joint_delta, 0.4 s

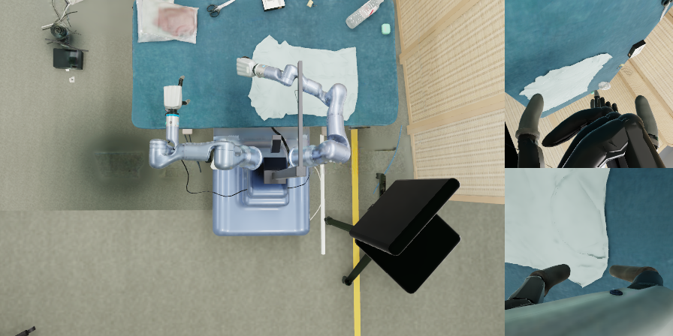R joints 79 -103 68 -73 62 43 145, 435 99 161, 20 -32 -92, 16 94 -29, 43, tips -3 94 123, -14 132 144, -27 84 109, -35 83 78, -49 86 64. L joints -3 -61 -3 -94 89 88 -1, 320 411 205, 47 -67 -57, 85 18 50, 98, tips 30 66 140, 39 151 145, 49 71 98, 49 79 70, 61 81 55. Camera -123 196 1939, 4 -6 -100, -1 -100 6

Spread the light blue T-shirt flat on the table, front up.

R503511505486503515510507t500500500i500499500
